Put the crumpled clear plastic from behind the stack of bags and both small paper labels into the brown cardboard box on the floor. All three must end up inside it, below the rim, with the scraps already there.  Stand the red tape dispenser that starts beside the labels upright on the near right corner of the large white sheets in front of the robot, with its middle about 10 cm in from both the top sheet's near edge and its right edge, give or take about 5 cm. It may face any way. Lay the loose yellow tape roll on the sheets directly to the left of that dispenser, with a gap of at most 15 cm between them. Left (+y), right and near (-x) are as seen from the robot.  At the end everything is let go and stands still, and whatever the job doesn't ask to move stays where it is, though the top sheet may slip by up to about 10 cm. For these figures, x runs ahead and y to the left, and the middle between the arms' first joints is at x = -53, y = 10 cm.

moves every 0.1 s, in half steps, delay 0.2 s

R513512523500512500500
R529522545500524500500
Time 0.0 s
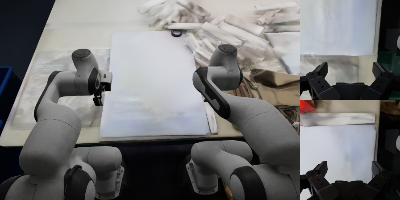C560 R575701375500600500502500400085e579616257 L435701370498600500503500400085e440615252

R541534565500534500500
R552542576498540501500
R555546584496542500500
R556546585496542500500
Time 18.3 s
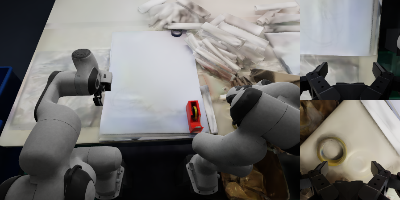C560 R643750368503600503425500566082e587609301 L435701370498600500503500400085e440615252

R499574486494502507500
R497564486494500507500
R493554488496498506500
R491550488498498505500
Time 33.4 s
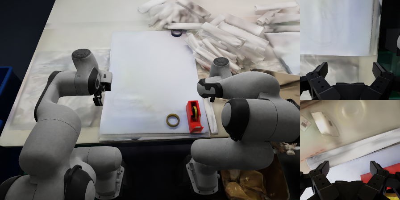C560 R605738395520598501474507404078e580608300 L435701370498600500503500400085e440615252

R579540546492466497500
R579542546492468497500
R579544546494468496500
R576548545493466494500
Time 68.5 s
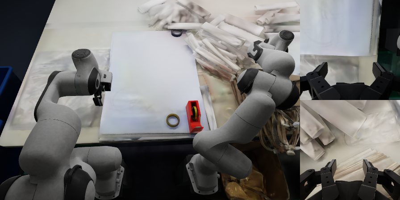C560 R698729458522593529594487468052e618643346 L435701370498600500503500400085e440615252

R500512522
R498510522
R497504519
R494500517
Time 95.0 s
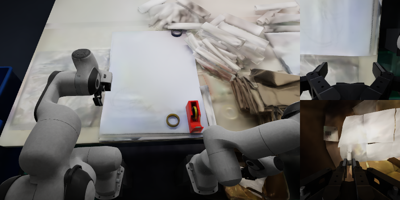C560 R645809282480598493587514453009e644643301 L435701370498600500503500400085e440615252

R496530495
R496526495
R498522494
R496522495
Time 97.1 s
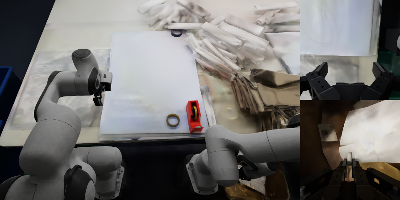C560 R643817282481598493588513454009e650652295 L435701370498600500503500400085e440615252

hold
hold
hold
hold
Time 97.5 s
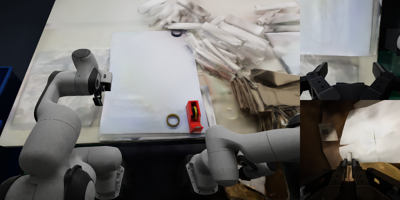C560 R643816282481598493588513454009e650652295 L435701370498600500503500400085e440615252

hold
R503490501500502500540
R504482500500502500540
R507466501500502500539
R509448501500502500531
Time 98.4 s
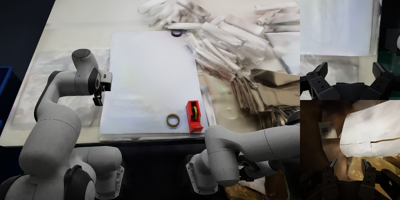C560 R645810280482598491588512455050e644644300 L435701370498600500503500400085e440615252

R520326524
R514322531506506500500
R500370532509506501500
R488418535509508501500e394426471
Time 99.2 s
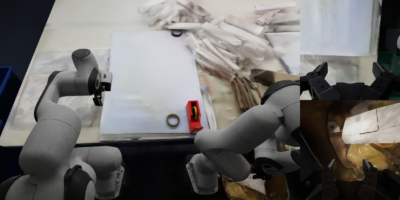C560 R650780281482598490589512455050e615619310 L435701370498600500503500400085e440615252

R500492511
R503492512
R503494512
R503496507
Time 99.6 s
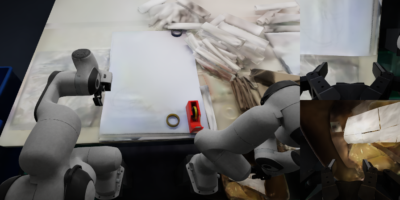C560 R649779281481598492588513454050e614618309 L435701370498600500503500400085e440615252

R501498504
hold
hold
hold
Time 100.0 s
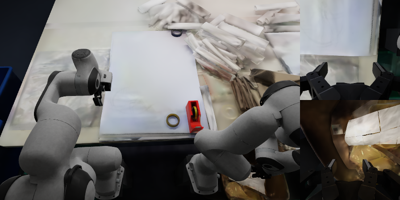C560 R649779282481598493587513453050e613617308 L435701370498600500503500400085e440615252

hold
hold
hold
hold
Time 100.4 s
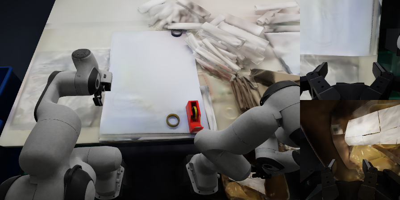C560 R649779282481598493587513453050e613617308 L435701370498600500503500400085e440615252

hold
hold
hold
hold
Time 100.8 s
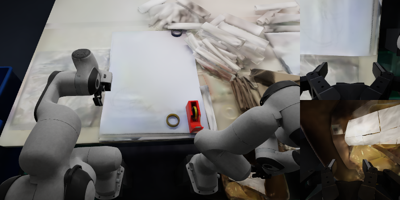C560 R649779282481598493587513453050e613617308 L435701370498600500503500400085e440615252

hold
hold
hold
hold
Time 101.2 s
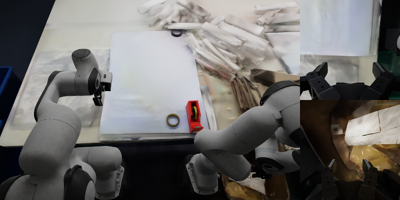C560 R649779282481598493587513453050e613617308 L435701370498600500503500400085e440615252

done
